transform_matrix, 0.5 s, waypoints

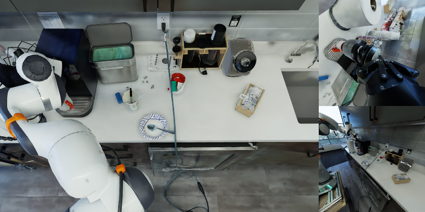R 636 486 412, 50 59 -63, 42 47 78, 0. Camera 143 -49 1061, 45 2 -89, 3 -100 0
matrix: -0.757 0.417 0.504 0.636 0.654 0.475 0.589 0.486 0.006 0.775 -0.632 0.412; gripper: 0.000

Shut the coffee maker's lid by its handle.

matrix: -0.733 0.488 0.474 0.606 0.680 0.520 0.516 0.473 0.005 0.701 -0.713 0.350
